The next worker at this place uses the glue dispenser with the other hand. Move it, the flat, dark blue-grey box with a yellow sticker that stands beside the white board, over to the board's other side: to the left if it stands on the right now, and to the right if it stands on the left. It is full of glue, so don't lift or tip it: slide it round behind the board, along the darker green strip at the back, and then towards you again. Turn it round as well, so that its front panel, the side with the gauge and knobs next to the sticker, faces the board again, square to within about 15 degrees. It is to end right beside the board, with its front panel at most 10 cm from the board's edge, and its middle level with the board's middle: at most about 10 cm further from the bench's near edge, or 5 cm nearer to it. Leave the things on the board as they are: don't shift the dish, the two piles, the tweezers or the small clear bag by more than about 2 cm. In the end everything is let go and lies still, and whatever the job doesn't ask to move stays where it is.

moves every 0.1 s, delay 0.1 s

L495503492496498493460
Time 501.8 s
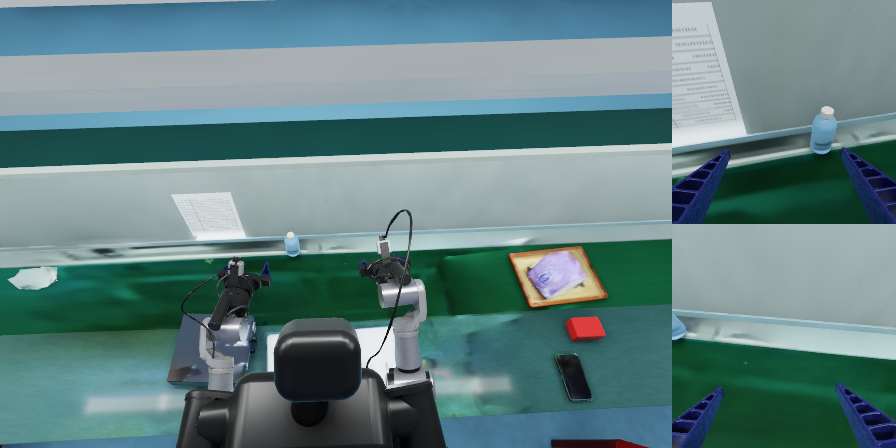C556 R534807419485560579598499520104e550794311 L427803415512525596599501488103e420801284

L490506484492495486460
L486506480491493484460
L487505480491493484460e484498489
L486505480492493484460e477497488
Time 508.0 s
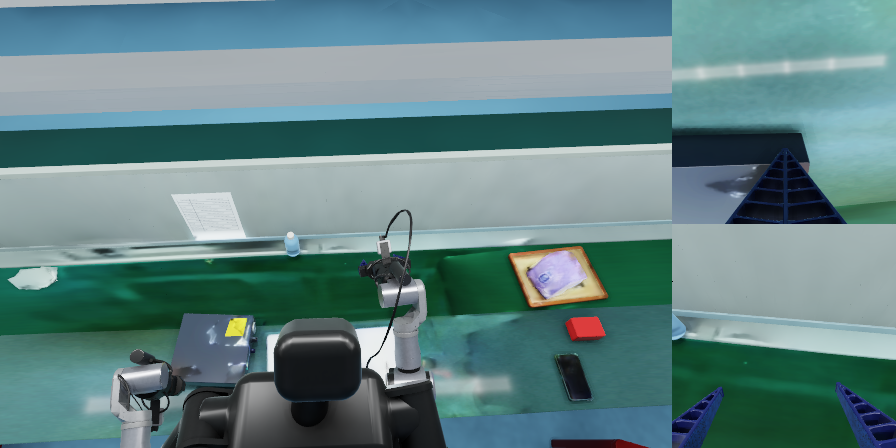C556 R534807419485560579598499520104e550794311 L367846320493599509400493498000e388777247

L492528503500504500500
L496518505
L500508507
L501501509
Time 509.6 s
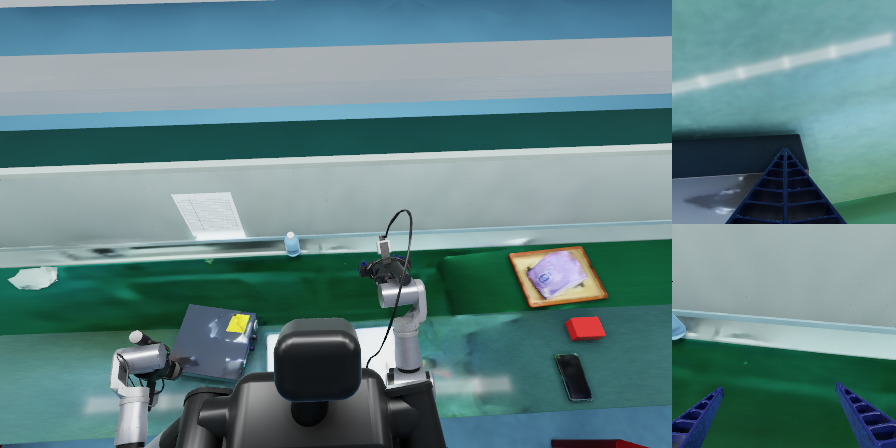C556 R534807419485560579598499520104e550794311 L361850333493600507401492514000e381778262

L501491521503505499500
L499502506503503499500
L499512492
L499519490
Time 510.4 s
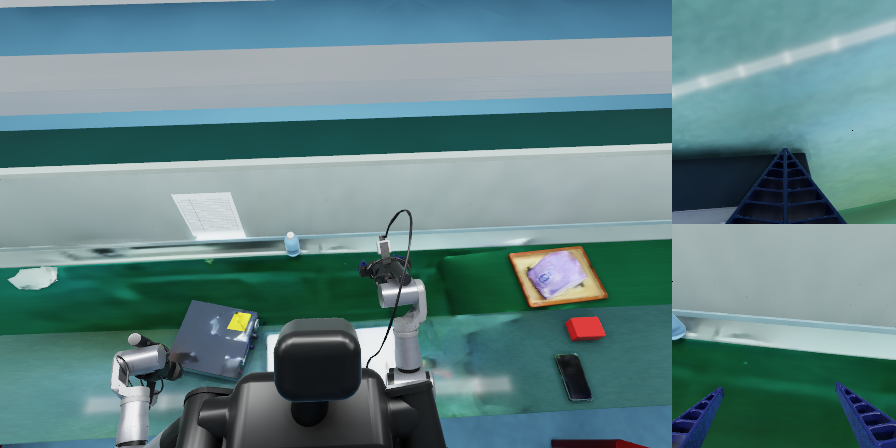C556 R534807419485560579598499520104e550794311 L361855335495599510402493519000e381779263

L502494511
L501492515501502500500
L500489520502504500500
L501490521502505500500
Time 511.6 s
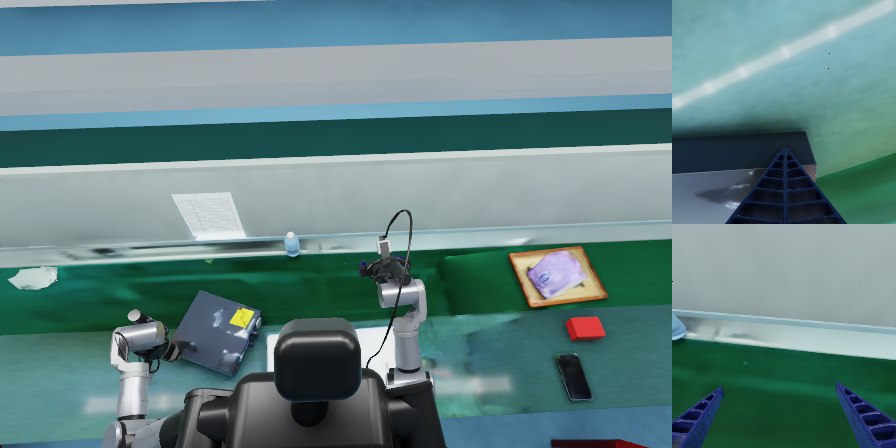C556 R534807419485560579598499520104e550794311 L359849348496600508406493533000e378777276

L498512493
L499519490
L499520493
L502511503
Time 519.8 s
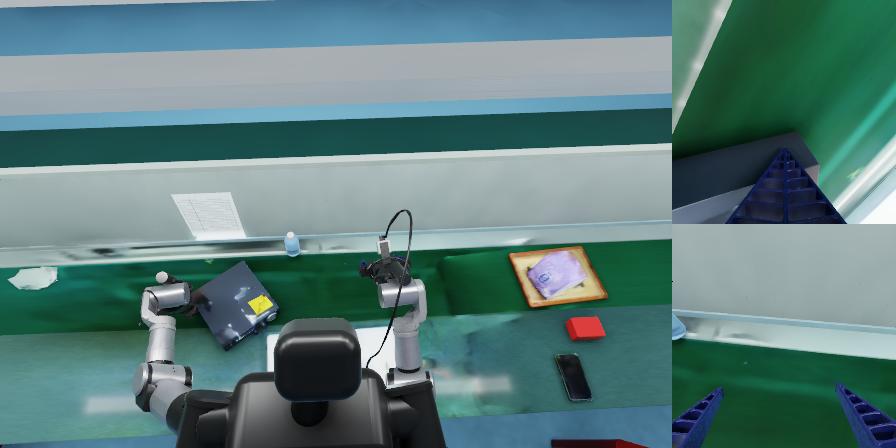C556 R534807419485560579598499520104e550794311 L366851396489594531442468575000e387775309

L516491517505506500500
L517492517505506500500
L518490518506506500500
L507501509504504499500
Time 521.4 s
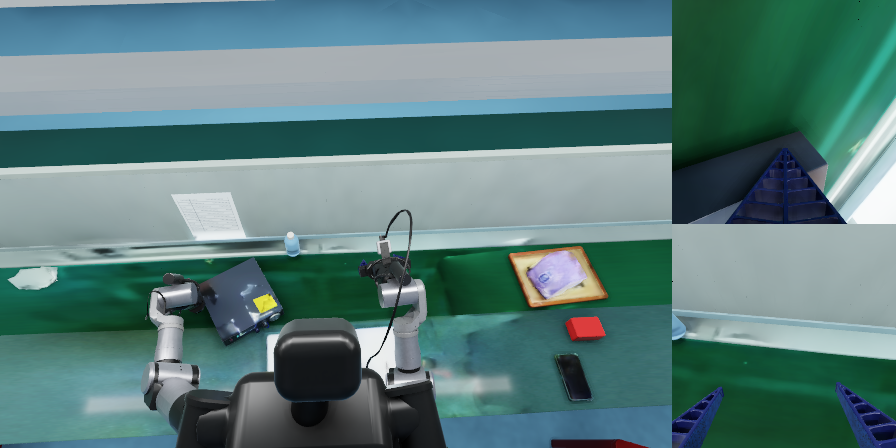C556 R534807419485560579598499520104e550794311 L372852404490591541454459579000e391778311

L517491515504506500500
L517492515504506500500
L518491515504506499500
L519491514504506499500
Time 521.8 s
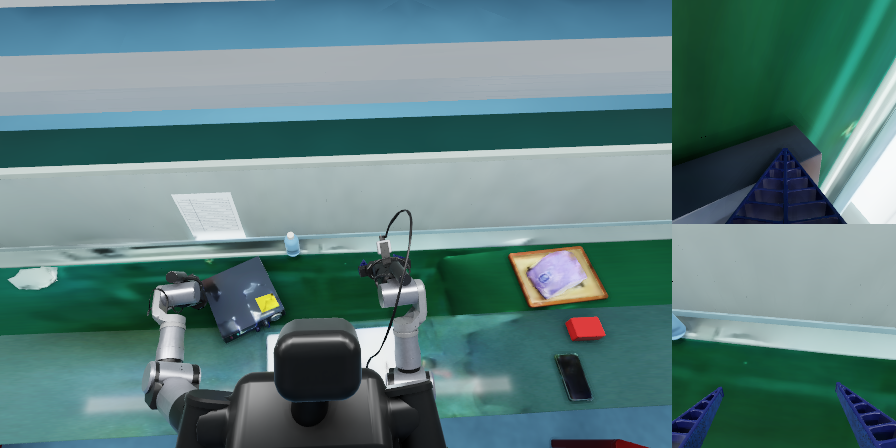C556 R534807419485560579598499520104e550794311 L374849408491589545460455580000e391778311

L520490515505505499500
L508501508504504499500
L495513500502502499500
L493521496
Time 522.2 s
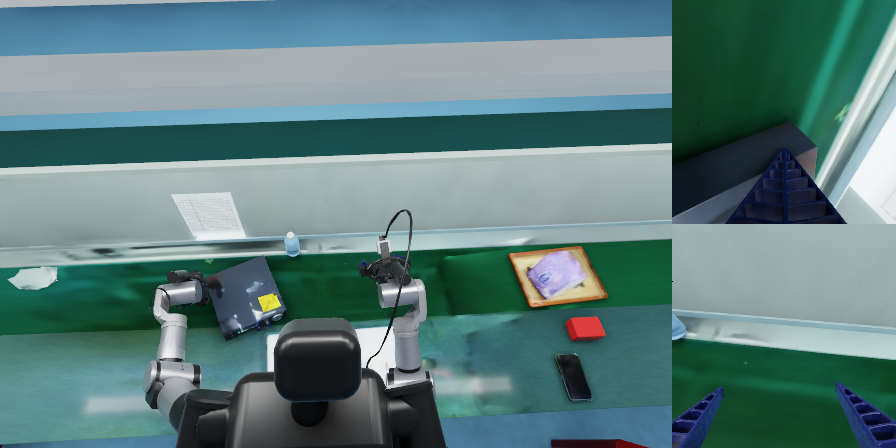C556 R534807419485560579598499520104e550794311 L377849411493587550465451580000e392778312

L495523497
L505511502
L510501504
L512493506
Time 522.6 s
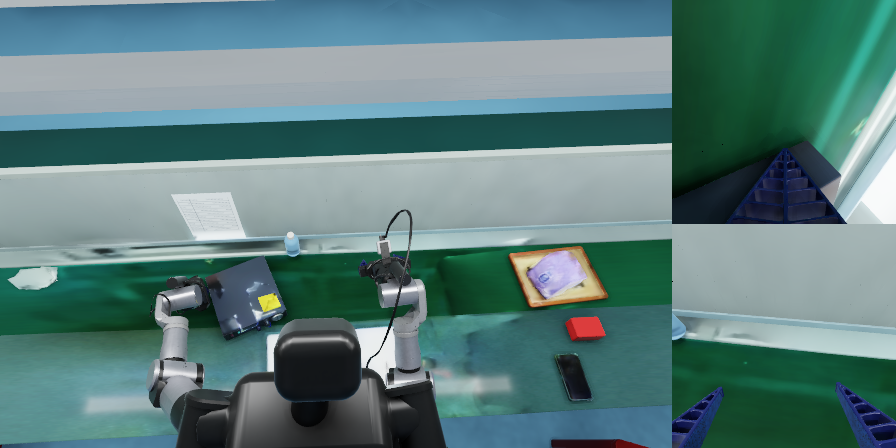C556 R534807419485560579598499520104e550794311 L376855410494587549464452580000e393779313

L513492506
L513491508502503500500
L516489512503505499500
L517489513504505499500
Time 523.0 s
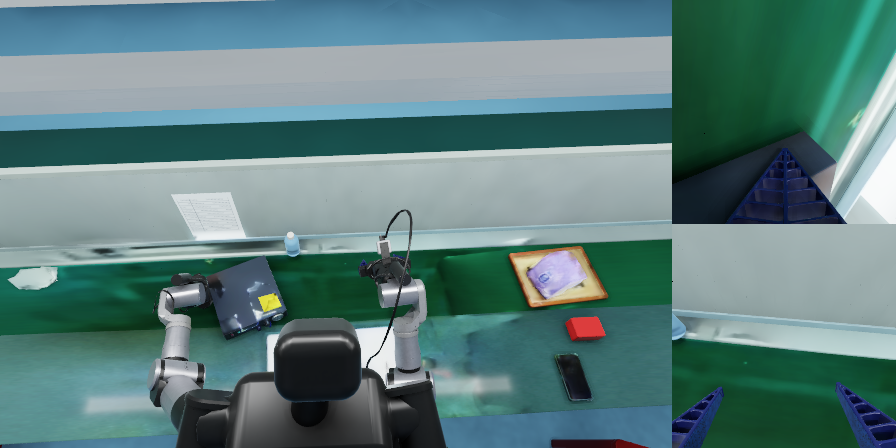C556 R534807419485560579598499520104e550794311 L378854411493587549465452581000e394779313

L518489514504506499500
L518490514504506500500
L519490513504505499500
L519490513504506499500
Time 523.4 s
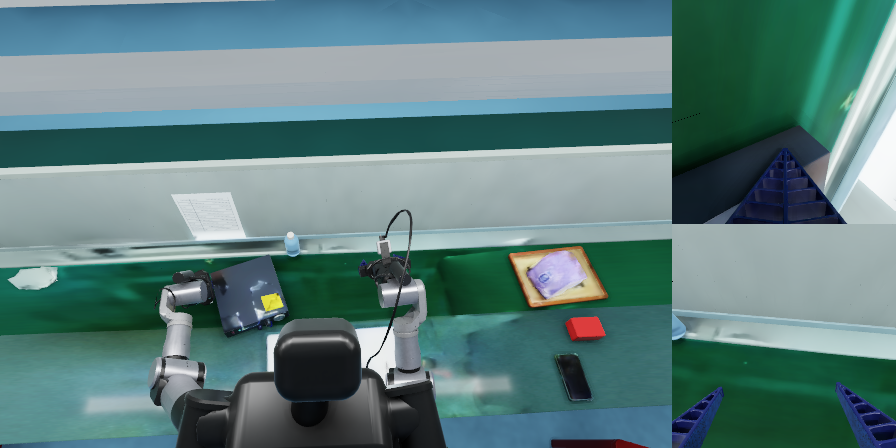C556 R534807419485560579598499520104e550794311 L381851415495585552472449581000e394779314

L520490513504506499500
L521490513504505499500
L521491512504505499500
L520492511503504498500
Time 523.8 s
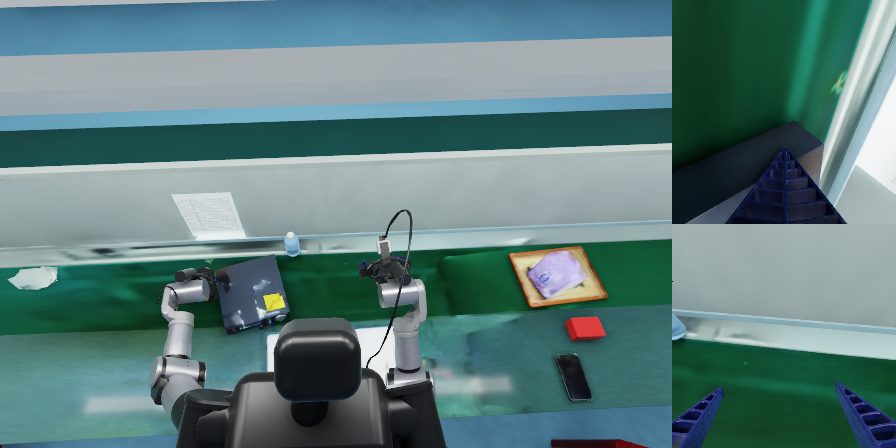C556 R534807419485560579598499520104e550794311 L385848418497583555478446581000e394779314

L513494507502502498500
L507495504
L502496502
L500496502
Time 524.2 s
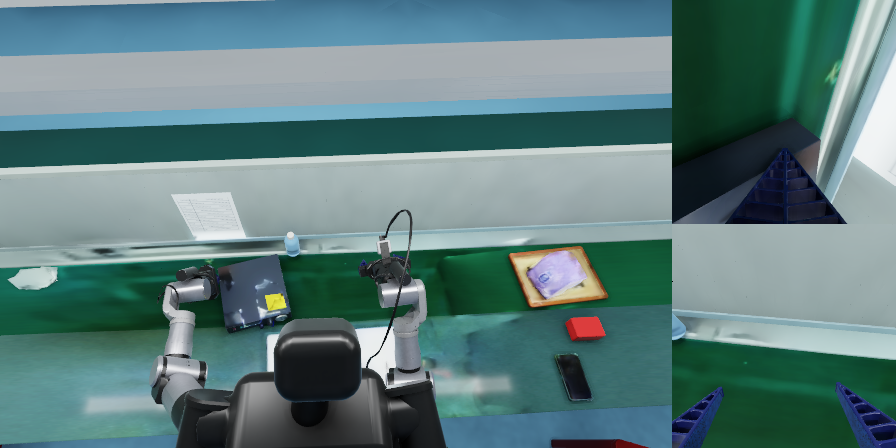C556 R534807419485560579598499520104e550794311 L387847419499583556479445581000e394779314

L497496501
L496496501
L497497501
hold
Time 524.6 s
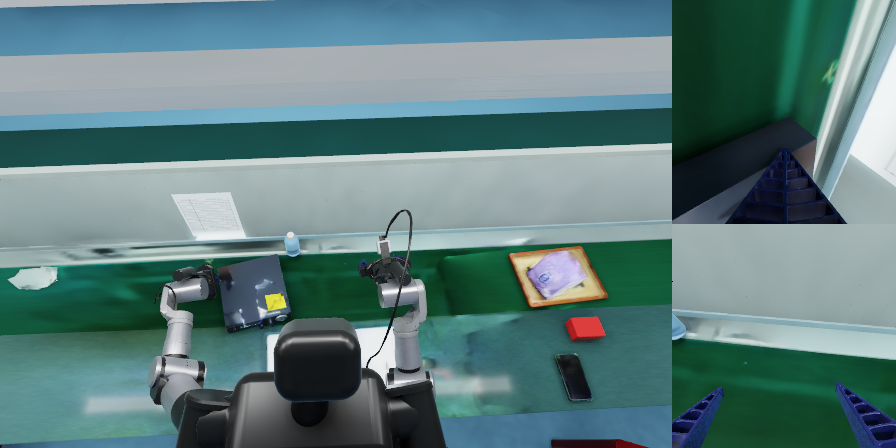C556 R534807419485560579598499520104e550794311 L386846419500582557479444580000e394778314

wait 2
L496512501503500501500
L494525502506499501500
L498529499506499501500
L502519501506499501500
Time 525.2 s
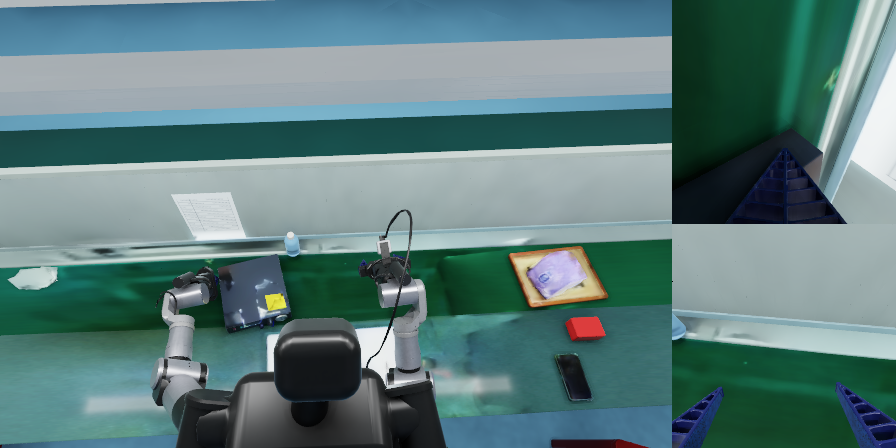C556 R534807419485560579598499520104e550794311 L384851420498578562480439576000e395780313

L505508502503499500500
L507501501
L510495503
L513493503
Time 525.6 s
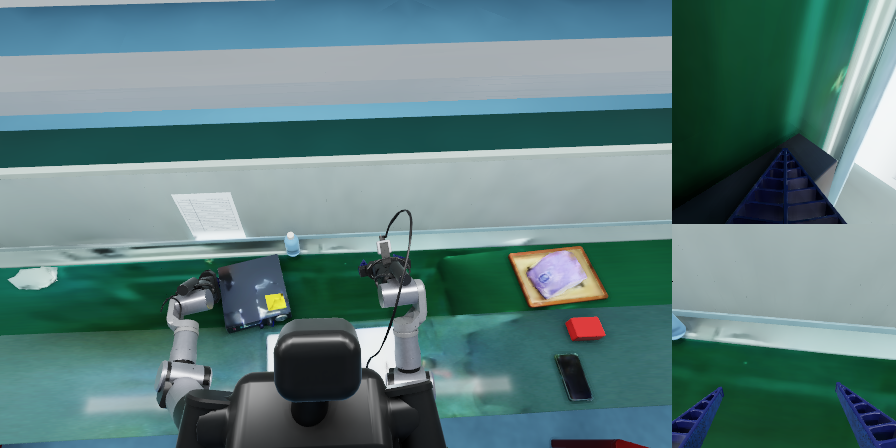C556 R534807419485560579598499520104e550794311 L386854421497576565479436574000e397782312

L515492505501503500500
L519490508503505500500
L521489510504506500500
L521490511504506500500
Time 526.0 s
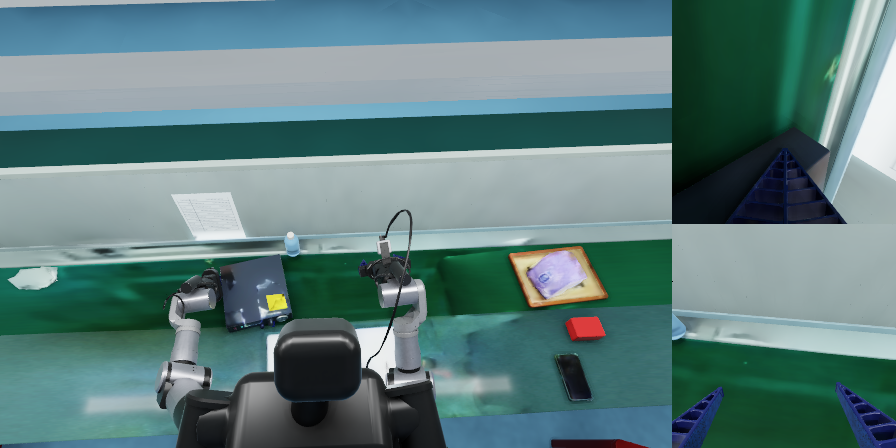C556 R534807419485560579598499520104e550794311 L388852421497575566482435574000e397783312

L521491510503505499500
L523491511503506498500
L524490511503506498500
L522491510503505499500
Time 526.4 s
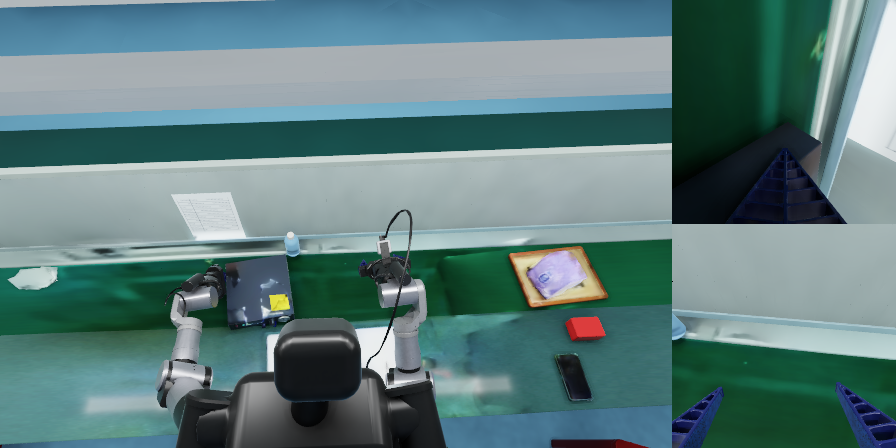C556 R534807419485560579598499520104e550794311 L393849425501573568488432572000e398782312

L508501506502504499500
L500500500500500500500
L500500500500500500500
hold
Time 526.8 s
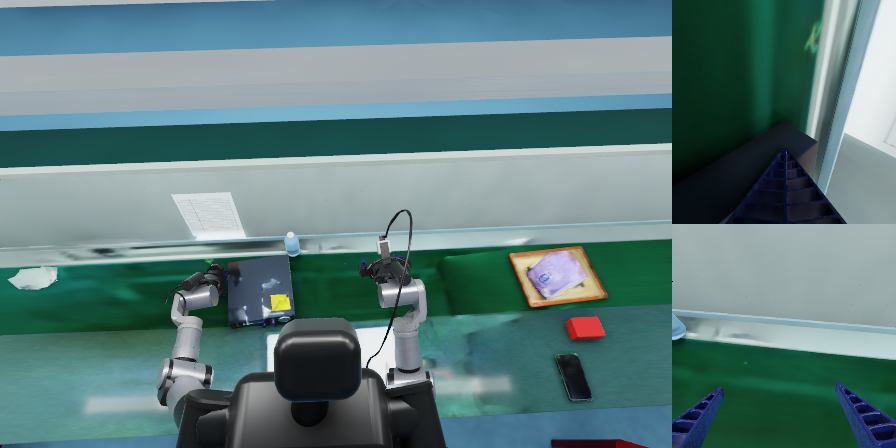C556 R534807419485560579598499520104e550794311 L394848426503572569489431572000e398782313

hold
hold
hold
L499508488492500499500
L496517475485500497500
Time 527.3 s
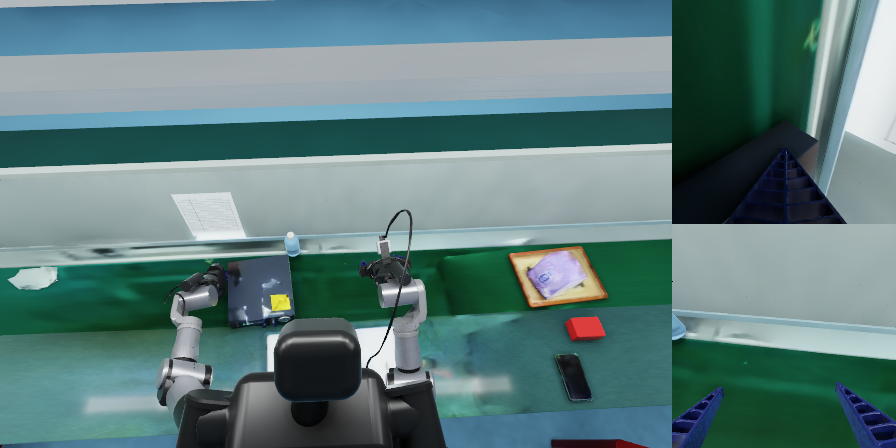C556 R534807419485560579598499520104e550794311 L394849425504573568490433573000e397781314

L499515471482500497500
L504511471482499498500
L507502485490500499500
L507498497
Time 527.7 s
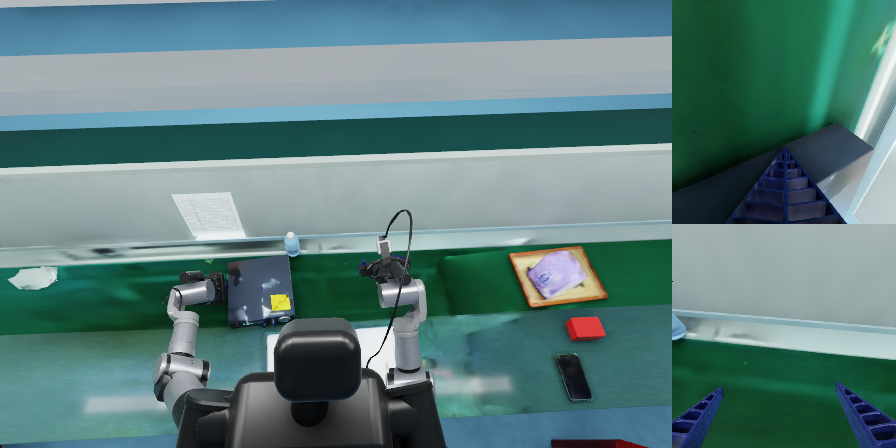C556 R534807419485560579598499520104e550794311 L395855414508587549487452587000e396779316

L508495502
L511494502
L516493503501502500500
L520492505502503499500
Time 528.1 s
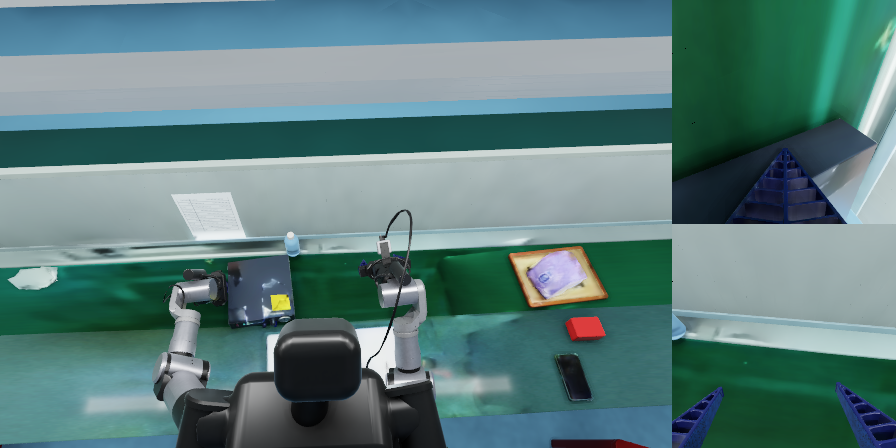C556 R534807419485560579598499520104e550794311 L396854413506588548487454588000e396779316

L522492506503504498500
L523493507502504498500
L524494506502503498500
L525493507502504498500
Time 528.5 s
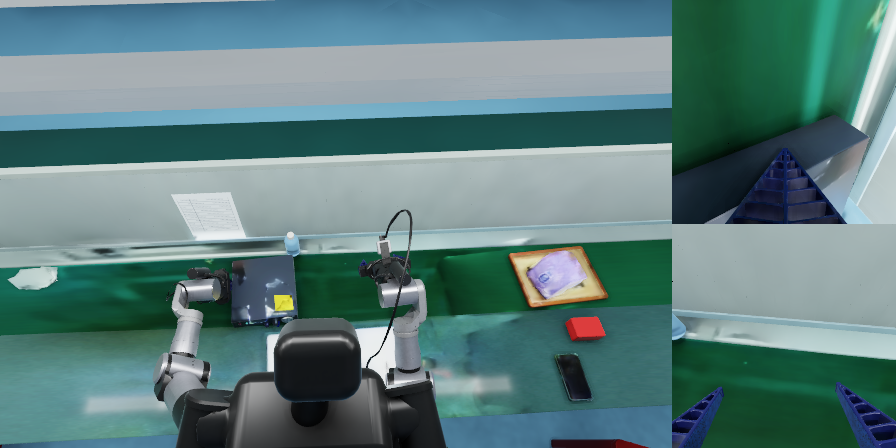C556 R534807419485560579598499520104e550794311 L401852415507587549490452587000e397779316

L524493506502504499500
L524493506501504499500
L526493506501504498500
L525493506501504498500
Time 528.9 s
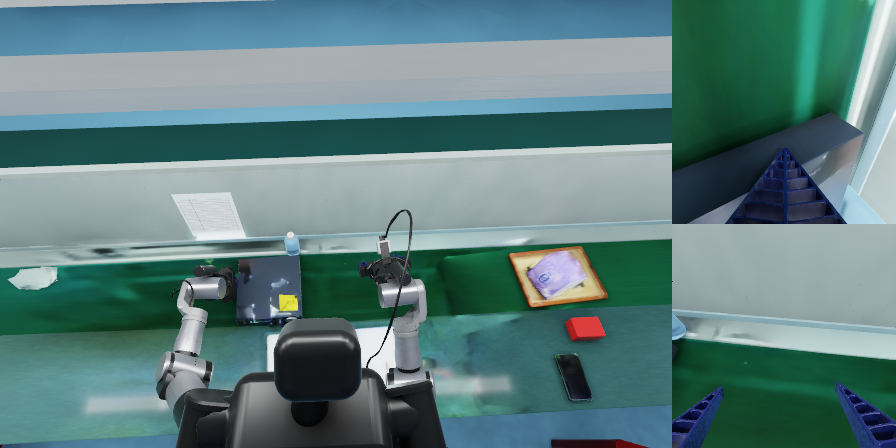C556 R534807419485560579598499520104e550794311 L405850416508586550493451587000e398780316

L525493505501504498500
L526493505501504498500
L512501504501503498500
L497510503501502498500
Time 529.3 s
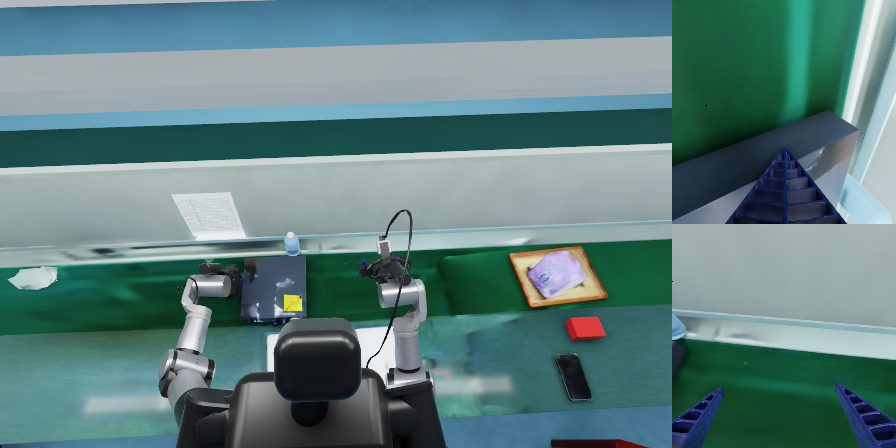C556 R534807419485560579598499520104e550794311 L410849418510586550496450587000e399779318

L495517501
L495519499
L505509499
L510501499
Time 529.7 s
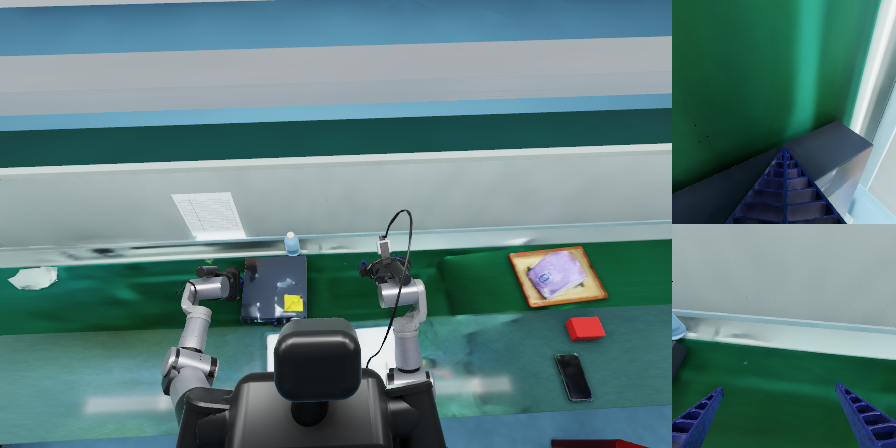C556 R534807419485560579598499520104e550794311 L409854418512586550497450586000e401779319

L514496500
L514496499
L518494501500502499500
L523493503500504498500
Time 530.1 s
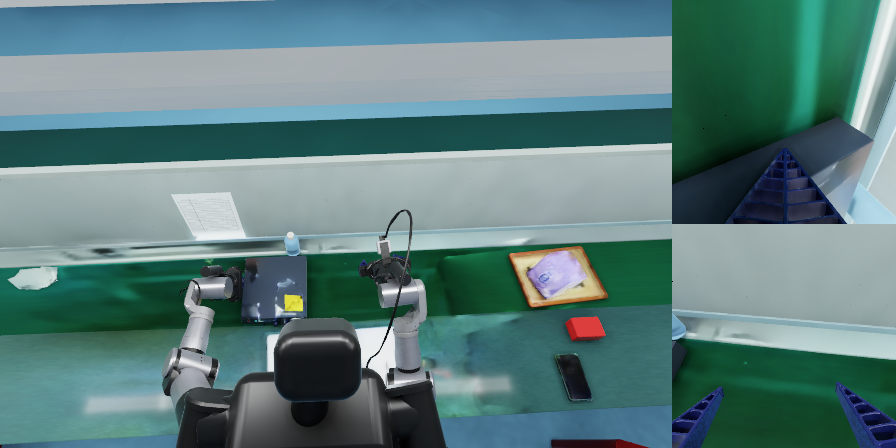C556 R534807419485560579598499520104e550794311 L411853418510586550496450587000e401780319

L525492504500504498500
L526492504500504498500
L526493504500504498500e511502504
L526493505500504498500e512502505
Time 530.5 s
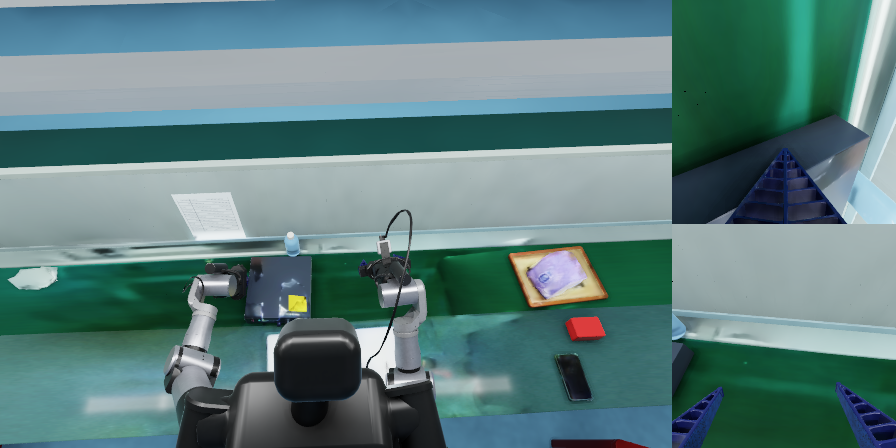C556 R534807419485560579598499520104e550794311 L416852419512587549500451587000e403779320

L525492505500503497500
L523493504500503498500
L524493504500504498500
L525493503500504498500
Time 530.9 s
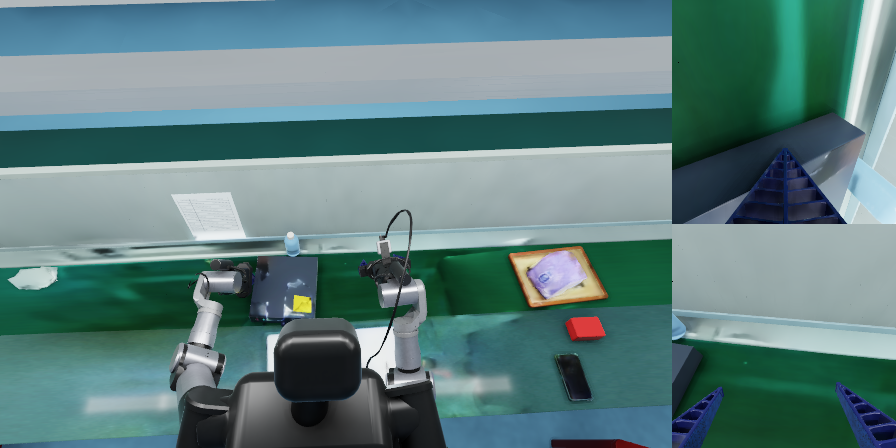C556 R534807419485560579598499520104e550794311 L421850420514587547502452588000e406779322

L525493503499503498500
L525493503499503498500
L523493502500503498500
L513495501
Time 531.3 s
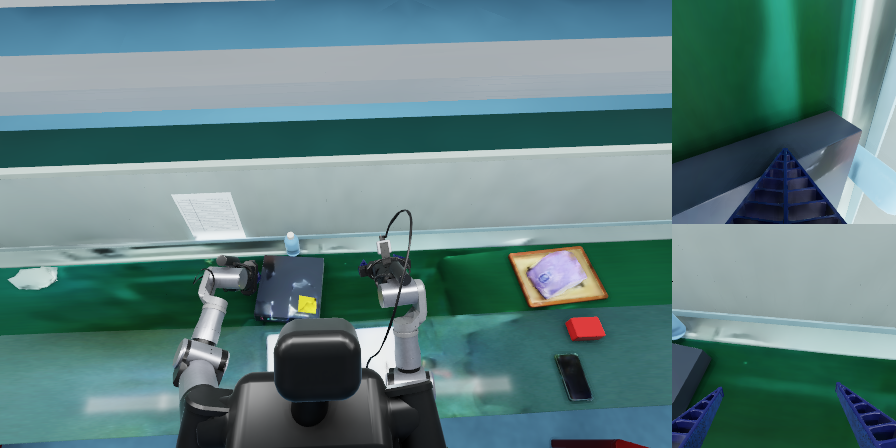C556 R534807419485560579598499520104e550794311 L426848421515588546505453588000e408778324

L507496502
L503496502
L500496502
L498496502
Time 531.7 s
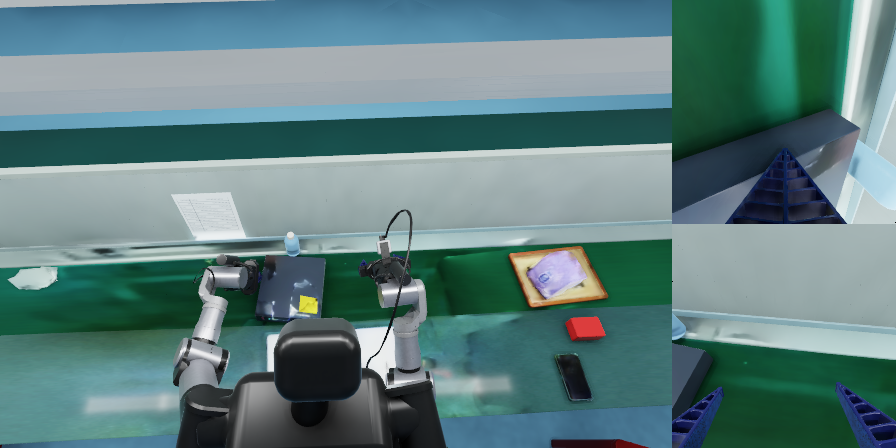C556 R534807419485560579598499520104e550794311 L427848421517588545506453588000e408778324

L497497502
L497498501
L498499501
hold
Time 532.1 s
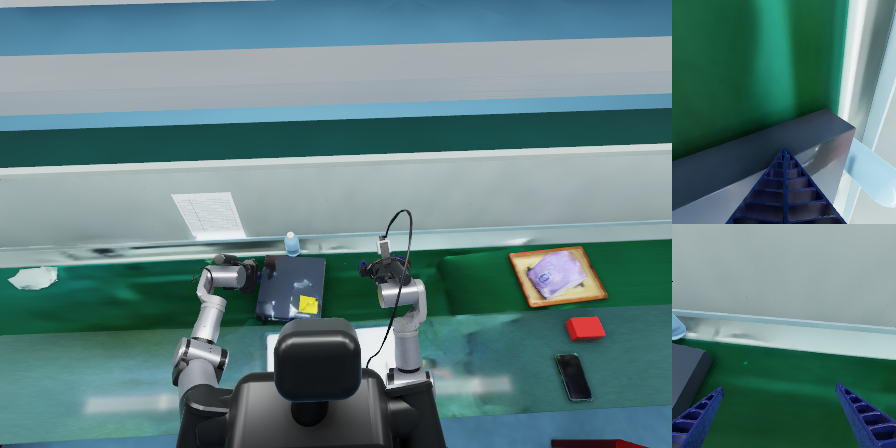C556 R534807419485560579598499520104e550794311 L427847421517587546506453588000e407778325

hold
L496510489495500501500
L493521479490500502500
L494517483493500502500
L499511483493500502500
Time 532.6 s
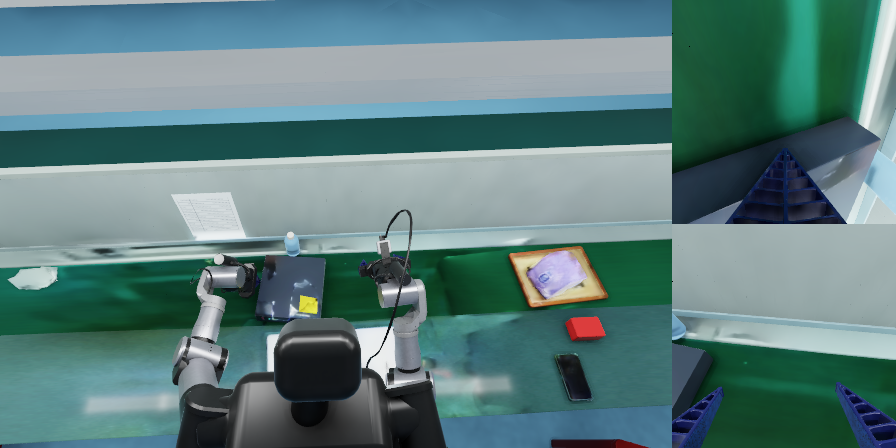C556 R534807419485560579598499520104e550794311 L425851417516591539506460591000e408777325

L501511475490500502500
L504506484493500501500
L507500495
L511496499
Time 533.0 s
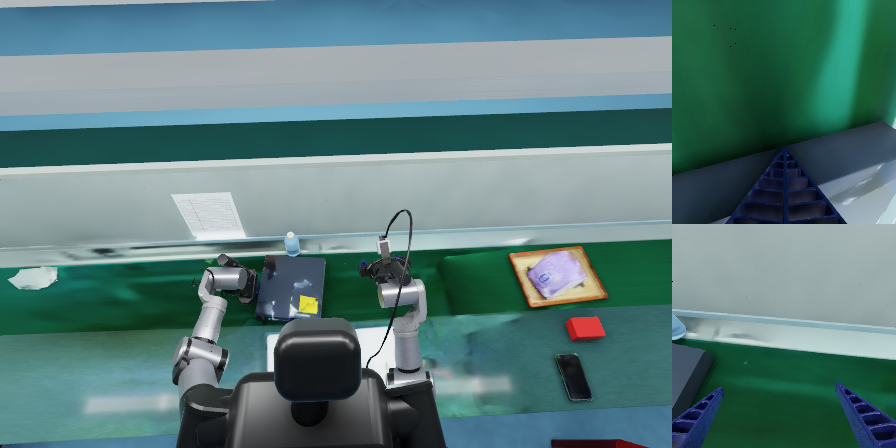C556 R534807419485560579598499520104e550794311 L425854410515594530506469595000e408778325

L513495498
L515496497
L519495497500500499500
L523495497
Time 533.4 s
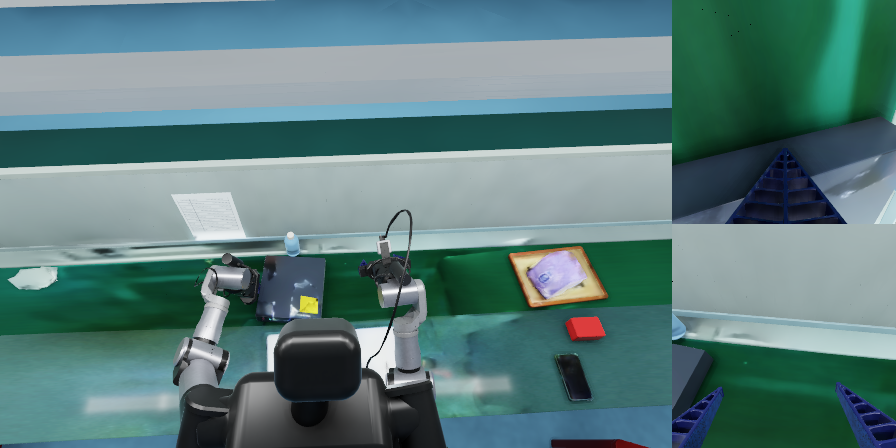C556 R534807419485560579598499520104e550794311 L427853409512595530505469595000e408778324

L525495498501500498500
L525495499
L525496498501500498500
L525496498
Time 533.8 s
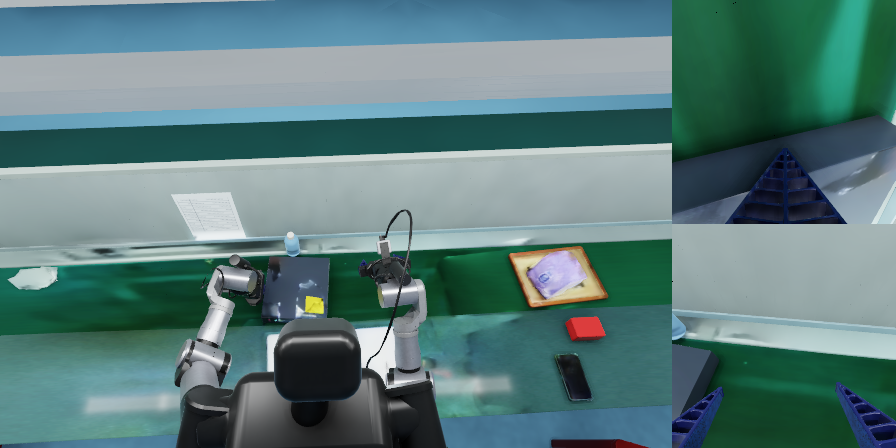C556 R534807419485560579598499520104e550794311 L432852408511595530503469595000e409780323

L526496498501500498500
L526495498
L526495498501501498500
L525496498502500498500
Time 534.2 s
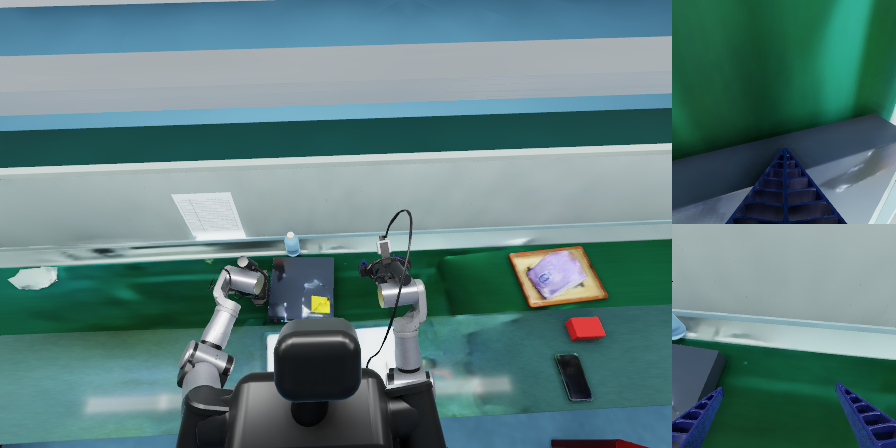C556 R534807419485560579598499520104e550794311 L437851408510594531501469595000e411781323

L525496498
L526496498501500497500
L527495498
L526495498
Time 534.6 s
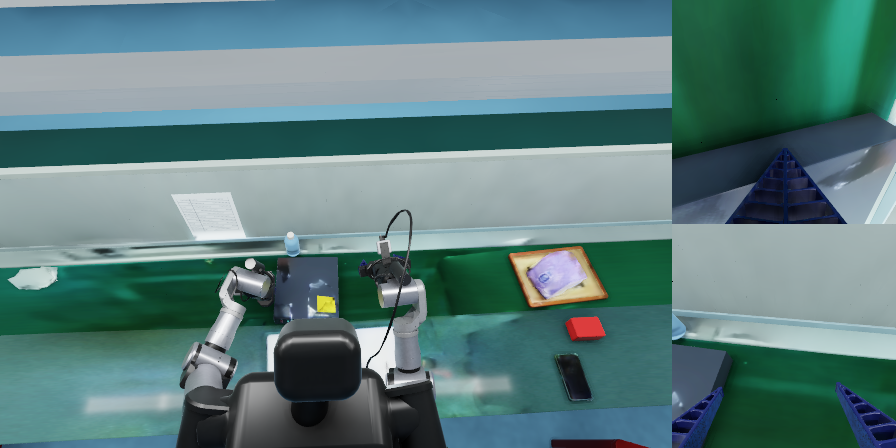C556 R534807419485560579598499520104e550794311 L442851407510594532498468595000e413783322

L526495498501500498500
L526494499
L527494499501500497500
L525494500
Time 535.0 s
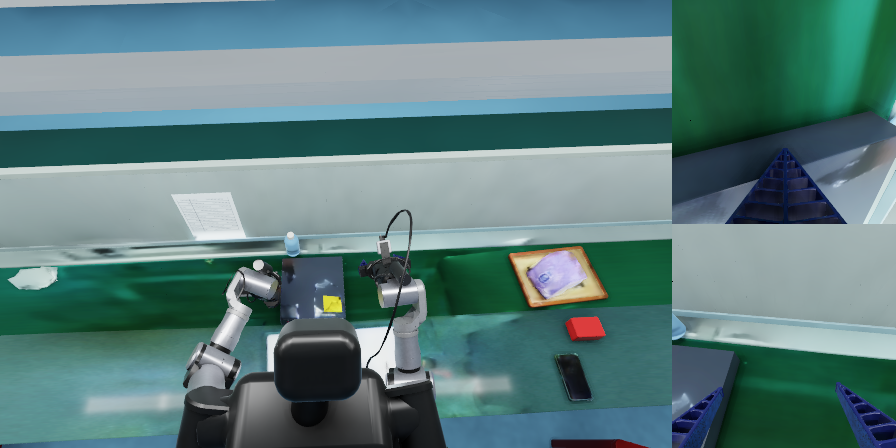C556 R534807419485560579598499520104e550794311 L447850406509594533496468595000e416784322

L526494500502501498500
L526493500502500498500
L527493499e504498503
L511501499e496498501
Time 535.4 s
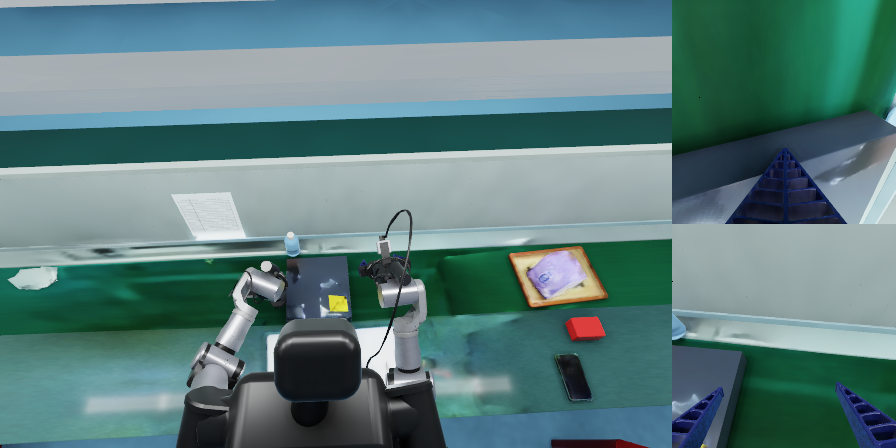C556 R534807419485560579598499520104e550794311 L452849406508594534494467594000e418784322

L497509500501502498500
L494516500
L494519498
L503510498
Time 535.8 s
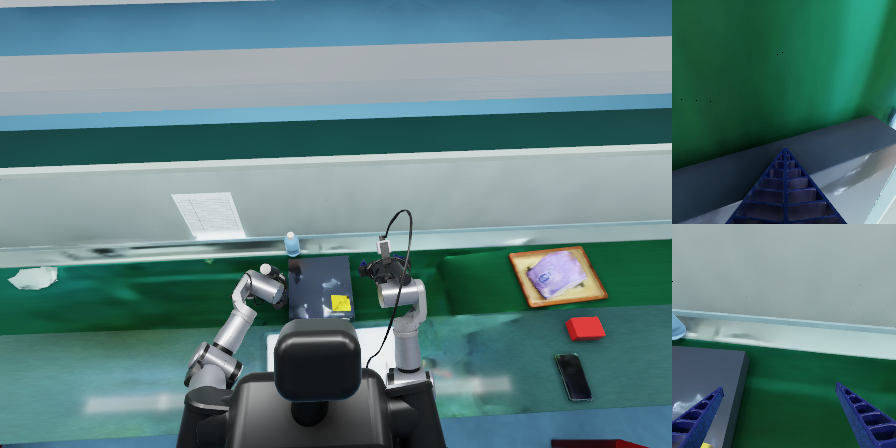C556 R534807419485560579598499520104e550794311 L452853406511593535494466594000e417784321

L510502498
L514496500
L513495501
L517493500501500499500e502496505
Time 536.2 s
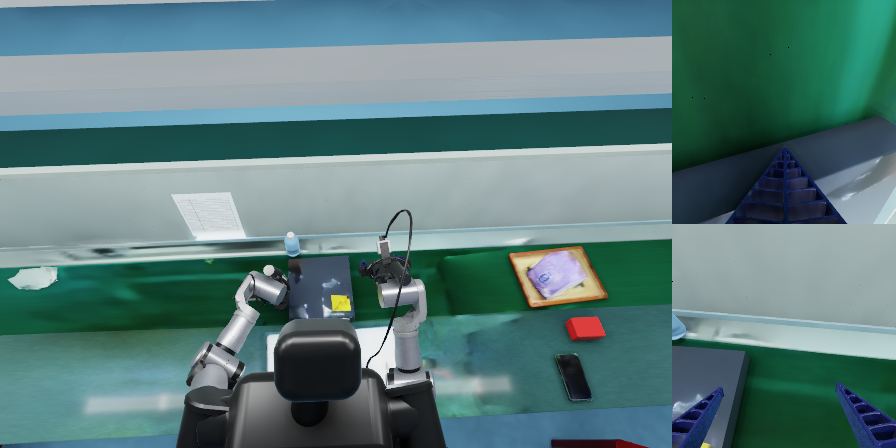C556 R534807419485560579598499520104e550794311 L453854406509594534494467594000e418784322

L523492500e502497504
L526491500502501498500
L526491501
L527491501502500498500
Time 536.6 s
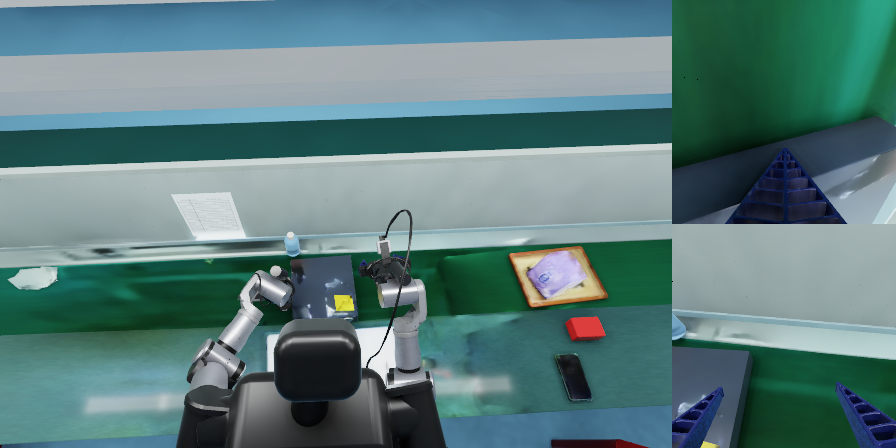C556 R534807419485560579598499520104e550794311 L456853405508594534492466594000e419783323

L527491501
L527491500501500497500e506496506
L527491501502500497500e505495507
L524491502502500498500
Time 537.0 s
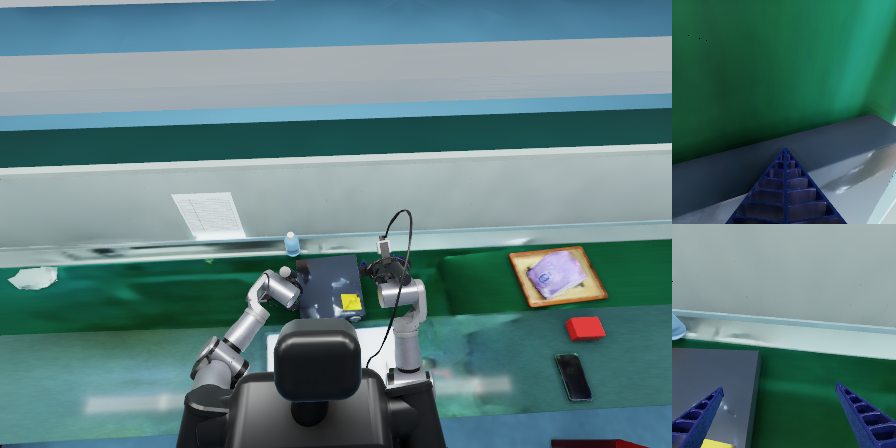C556 R534807419485560579598499520104e550794311 L463852405507593535489466593000e422783324

L524491501
L526491501502500498500
L526491501
L526491501502500498500e507493507
